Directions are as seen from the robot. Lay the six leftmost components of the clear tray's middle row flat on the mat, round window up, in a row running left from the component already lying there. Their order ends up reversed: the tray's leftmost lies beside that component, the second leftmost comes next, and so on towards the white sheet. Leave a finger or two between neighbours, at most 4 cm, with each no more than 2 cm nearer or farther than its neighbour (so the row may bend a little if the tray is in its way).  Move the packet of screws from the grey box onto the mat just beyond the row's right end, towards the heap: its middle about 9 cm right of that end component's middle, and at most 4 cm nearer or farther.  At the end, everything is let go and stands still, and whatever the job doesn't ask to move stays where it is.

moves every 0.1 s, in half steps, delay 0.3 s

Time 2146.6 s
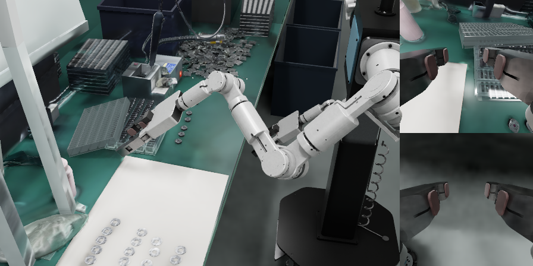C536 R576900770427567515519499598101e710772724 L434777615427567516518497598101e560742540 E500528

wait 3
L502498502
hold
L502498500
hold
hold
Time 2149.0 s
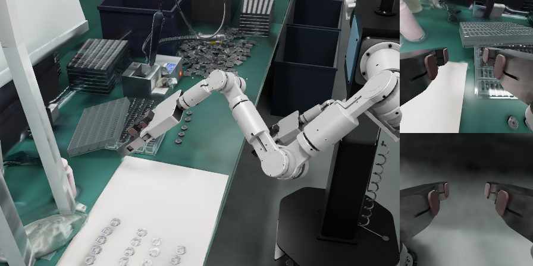C536 R576900770427567515519499598101e710772724 L435776614427567515518497598101e560742540 E500528

hold
hold
L500498500
hold
L500498500
L502498500
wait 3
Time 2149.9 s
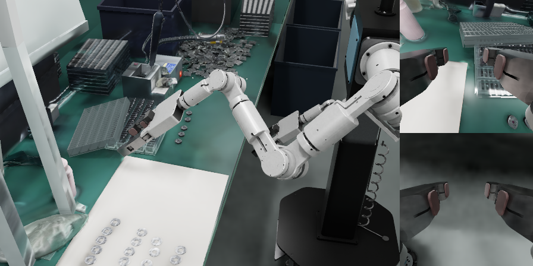C536 R576900770427567515519499598101e710772724 L435776614428567515518497598101e560742540 E500528

hold
L500496500
L500494500
L498492500
L500492500
L500490500
L500490500
L498490500
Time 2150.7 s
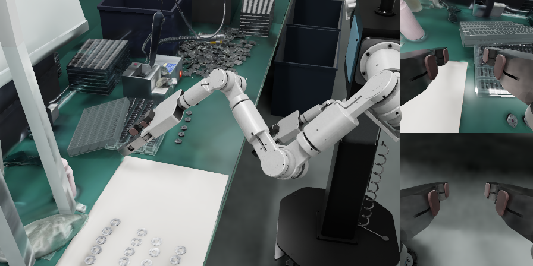C536 R576900770427567515519499598101e710772724 L435776614428568515518497598101e559741540 E500528

L498490500
L500494500
hold
hold
